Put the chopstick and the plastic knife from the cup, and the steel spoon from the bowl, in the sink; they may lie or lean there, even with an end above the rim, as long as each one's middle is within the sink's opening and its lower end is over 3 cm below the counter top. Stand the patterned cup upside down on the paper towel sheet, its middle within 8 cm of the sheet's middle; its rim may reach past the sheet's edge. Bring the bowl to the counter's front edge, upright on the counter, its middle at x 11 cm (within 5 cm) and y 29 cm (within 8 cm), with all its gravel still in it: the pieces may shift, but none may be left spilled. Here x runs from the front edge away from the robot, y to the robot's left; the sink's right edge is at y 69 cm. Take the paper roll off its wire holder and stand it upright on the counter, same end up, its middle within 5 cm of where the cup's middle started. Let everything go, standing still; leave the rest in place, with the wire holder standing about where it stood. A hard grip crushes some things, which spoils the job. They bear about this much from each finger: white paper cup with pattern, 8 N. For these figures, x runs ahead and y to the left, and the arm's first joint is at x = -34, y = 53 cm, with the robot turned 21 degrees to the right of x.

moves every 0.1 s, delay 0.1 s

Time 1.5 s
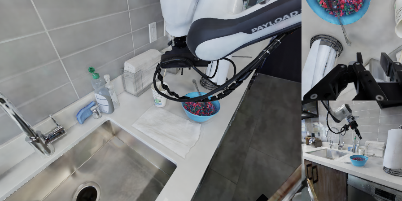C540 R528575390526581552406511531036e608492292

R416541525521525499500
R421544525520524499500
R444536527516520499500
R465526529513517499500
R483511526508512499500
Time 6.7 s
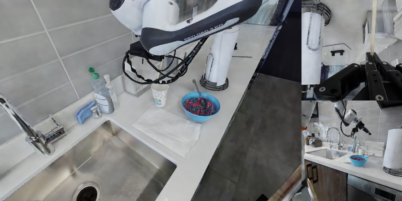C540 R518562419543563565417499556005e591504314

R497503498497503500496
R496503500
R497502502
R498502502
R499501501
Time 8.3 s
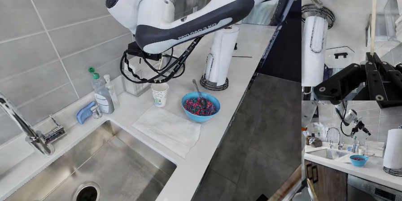C540 R517563418545565561419500558005e588506315

R473508465494506508496
R460512452492509512496
R450519443491511514496
R444526439490512515496
R443533440491512514496
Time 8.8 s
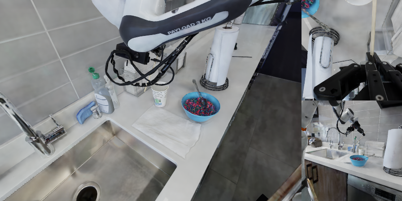C540 R502567397540577549425497566005e583509313

R443537443491511513496
R445542445492510511496
R446545446493510509496
R449550448495509507496
R450553449496507506496
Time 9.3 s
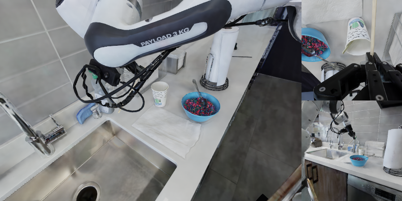C540 R482582374534585539430495571005e573516310

R453559452497507505496
R455562454497507506496
R457567458495508508496
R457570462494509510496
R460575468492512513496
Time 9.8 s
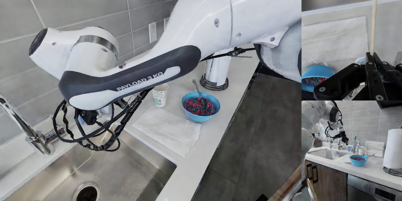C540 R468606354532589533434495575005e563527309

R463578472490513516496
R467582477487516519496
R472584480485517521496
R479586483484518522496
R484587483483519522496
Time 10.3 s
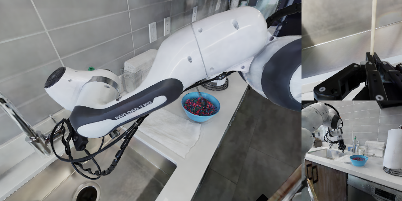C540 R456637346514598514449495586005e560537314

R488584483484518520496
R490581482485516518496
R493569484489512512496
R495559487493508508496e493525504
R494543490496506505496e491520497
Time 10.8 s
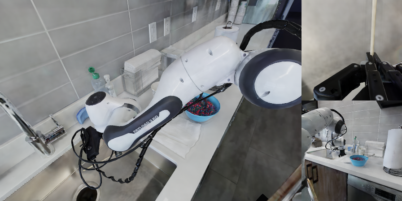C540 R455665342500600499461501592005e560545320

R494531494498504504496
R494517496499502503496
R493508498500502503496
R493503500500502503496
R493502500500502503496
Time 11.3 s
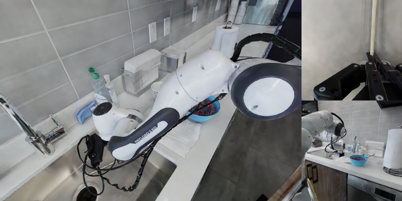C540 R454670341499600499462501592005e558549319

R494502500499502502521
R495503500499502502521
R496503500500502502520
R497504500500501501516
R498503499500501501507
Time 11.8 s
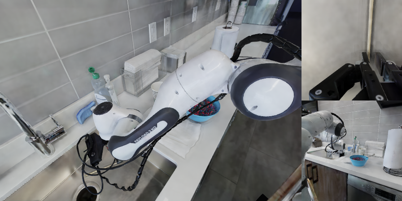C540 R453670341497600499463500593026e558549319

R499502499e497500494
Re497499494
hold
R501498500
R501497501
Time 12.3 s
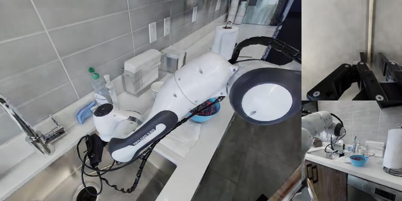C540 R452672340496600499464500593025e558549318

R502497501
R502498501
R502498500
R502498500
R502498499
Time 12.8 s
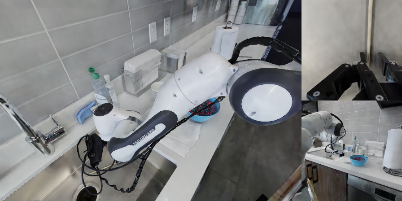C540 R452671341496600499464500593025e557549318

R502498499
R502498499
R502499499
R503500499
R503500499
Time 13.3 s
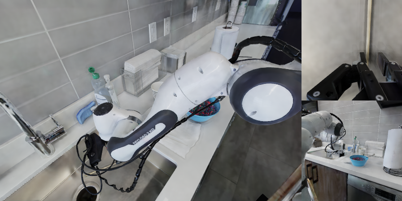C540 R452671341496600499463500593025e558549318

R503500499
R502500499
hold
hold
hold
hold
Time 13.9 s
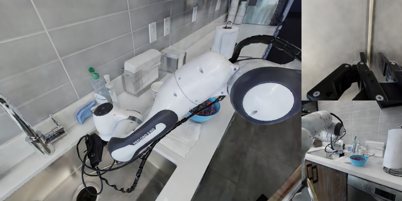C540 R453671341496600499463500593025e558548318

R500488500
R501476500
R505452503500493499500
R511433505500486499500
R520420509500474498500
R529414512499465498500e535439505
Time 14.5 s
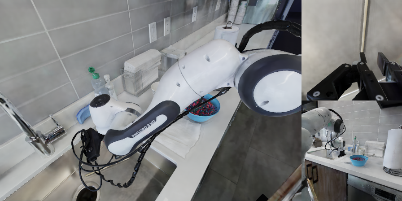C540 R453652344496600500448498586025e563537318

R536415516499459498500e540440505
R540418519500456498500
R542423523500455498500
R543426526500455498500
R547433533500457499500
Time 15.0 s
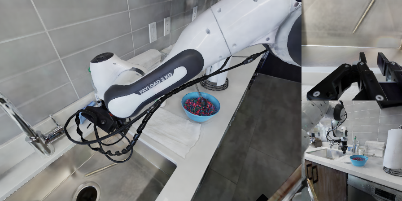C540 R464623352498600499413499550025e575520319

R550439538500459499500
R555446542500461499500
R558450543500462499500
R560453543500463499500
R562454543500463499500
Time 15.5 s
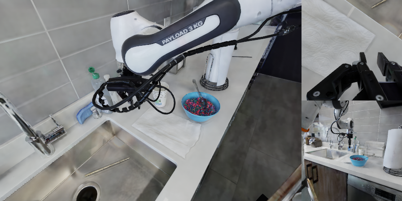C540 R484602369499600499400499502025e591508319

R563455543501463500500
R563455543501464500500e533477485
R560460541501465500500
R557465539502465500500
R541481529502471500500
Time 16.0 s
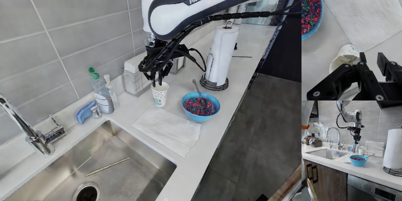C540 R508587386499600499410499457025e602500316

R528496519501477499500
R513502509501485499500
R504502504500491500500
R499499504501495500500
R498496505
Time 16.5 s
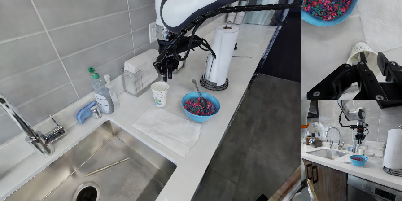C540 R516588390501600499419500441025e606498314

R497495506
R497495506
R497495506
R497495506
R498496506
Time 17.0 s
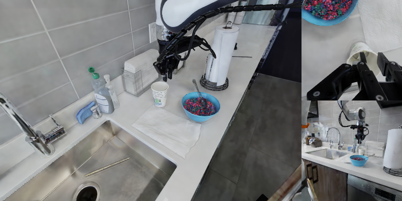C540 R515587390500600499420500440025e606498314

R499498505
R499500504
R499501503
R499502502
R499502501
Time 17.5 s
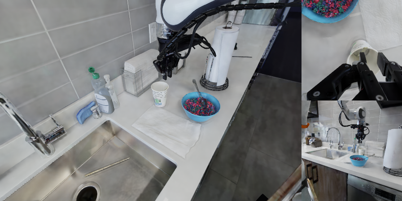C540 R515586391500600500421501439025e606498314

R499502501
R498502501
R498502501
R498502500
R498501500
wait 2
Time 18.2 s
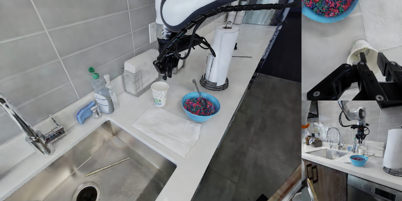C540 R515586391500600500421500439025e606498315

hold
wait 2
R501513501500502500500
R502526501500504500500
R502537501500504500500
R504544500
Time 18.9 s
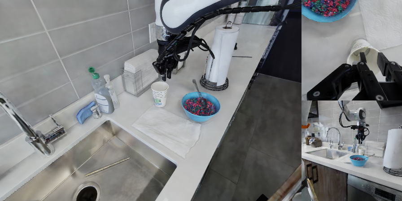C540 R514591392500600500419500441025e606499316

R505538500
R505530500
R505517500
R505508499
R506503499
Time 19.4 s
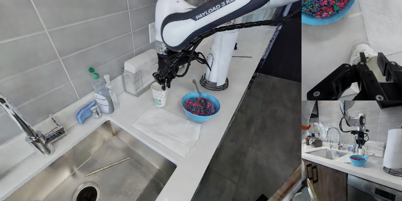C540 R514601392500600499419499442025e605501320

R506501499
R506501499
R506501499
R506501499501500499475
R506499498501500499475
R504498498501500500479
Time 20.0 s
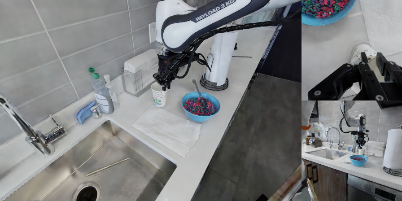C540 R515602392500600499418499442012e605501320

R503497498501500500488
R502497498501500500491
R501498498500500500491
R502490496499500500491
R504482493
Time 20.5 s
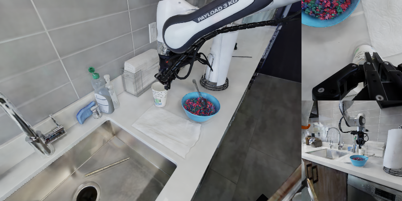C540 R516600392500600501418501442009e606499316

R509462486
R514444478
R519431473
R521425470
R518438472497498500491
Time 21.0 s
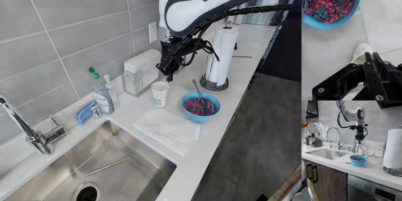C540 R520579386500600503417502444009e608494307

R514454477497498500491
R509476484496498500491
R505492489495497500491
R502502493495497501491
R500504495495497501491
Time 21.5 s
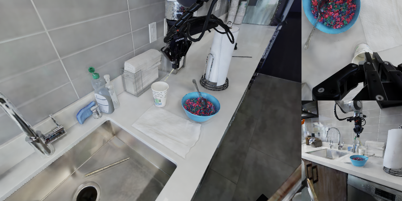C540 R523570383501600504417503444009e610491298

R499503495495498501491
R498501495495498501491
R498501496496498501491
R498500498497498500492
R497500499
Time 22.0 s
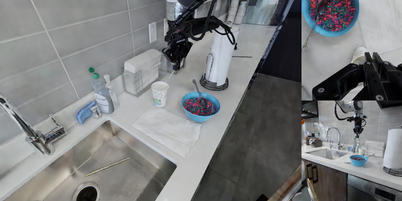C540 R524571381500600501418501443009e610491298

R497500500
R496499501
R497499502
R498499503
R499499502
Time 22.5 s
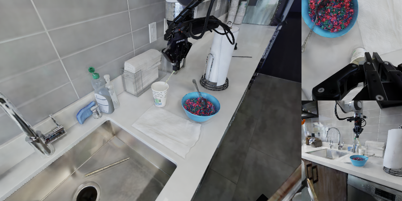C540 R523571381500600500419500442009e610491299

hold
hold
hold
hold
R496500492500496502491
R492500483499492503491
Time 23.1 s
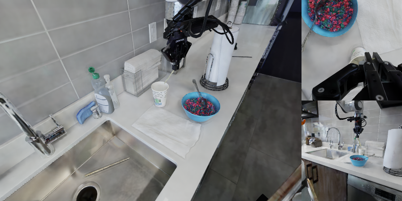C540 R522570381500600499419499441009e610491299

R482500465498484507491
R476500450497477510491
R471502436497470513491
R468504429498466515491
R466509427498463517491
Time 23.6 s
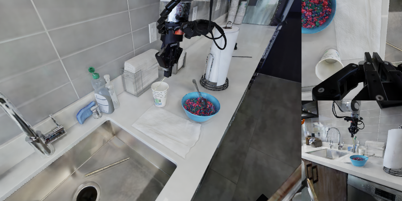C540 R508570360487598486447481417009e610490295

R465513428498462518491
R463519432498461518491
R461524435497461519491
R457531440496461519491
R453537444495461519491
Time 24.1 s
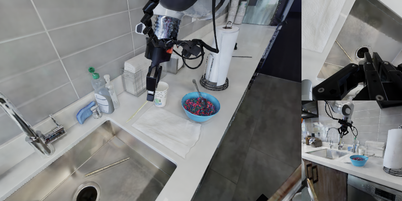C540 R494575334478593470497469405009e608491293

R449546451494462519491
R445552457493463518491
R443558462492464518491
R441562467492464518491e450548569
R443568472493462518491
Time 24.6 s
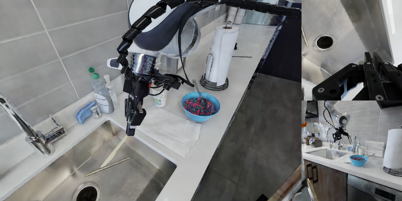C540 R477591314478584451549466420009e598499307

R445573473493461519491
R451579476493460519491
R456582478493460519491
R466585480493459518491
R473586482493459517491
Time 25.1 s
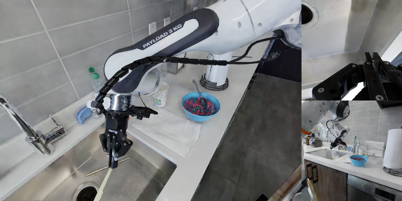C540 R463617303490574434589477460009e580523326

R478587483493459517491
R481589484494459517491
R483588486495464515491
R484587488496469513491
R486577493499480509491
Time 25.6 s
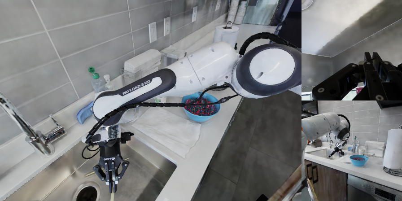C540 R459647296510567426599495510009e563555328

R488568498501488505491
R491551502503494503491
R493538504503497502491
R494523504504497502491
R496513503504497501491
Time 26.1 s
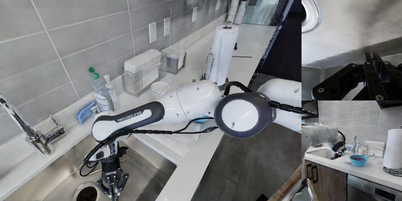C540 R457665295513565425598500517009e556576320

R496508502505497501491
R497506500505497500491
R498506499505497500515
R499508498505497500515e495499490
R500507498504498500515
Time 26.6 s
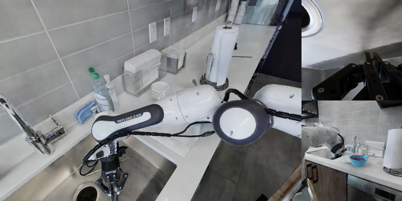C540 R457666296514566426598500519018e555579317

R500505497503498500506
R499499498
R498496500
R499496502
R500496502
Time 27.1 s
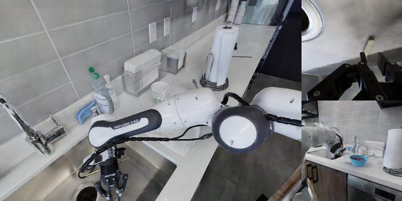C540 R456668295515568429598500520024e554580315

R501497500
R501498499
R502499499
R503500499
R503500499
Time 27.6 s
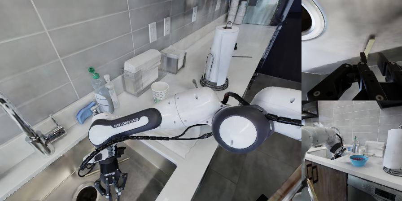C540 R456667295515568428598500520024e554579315

R503500499
hold
hold
hold
hold
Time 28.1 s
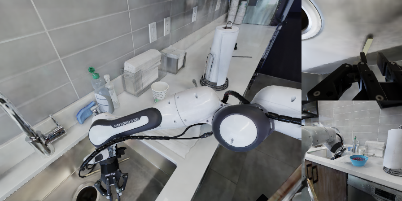C540 R457667295516568428598499521024e554579316

hold
R498501499
R497501499
R497501499
R498488500
R498476500
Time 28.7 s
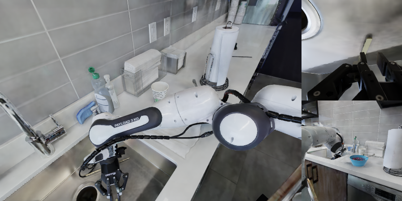C540 R457666295515568428598500520024e555574317

R501453510506501501500
R505434520512502502500
R518426536521503502500
R532425548528502501500
R555438553529501499500
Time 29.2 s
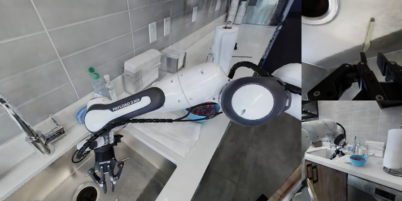C540 R452641310504581441599506514024e562552323

R575457548527499496500
R590476542523499495500
R595487538521499494500
R592487540519499496500
R584479546519498498500
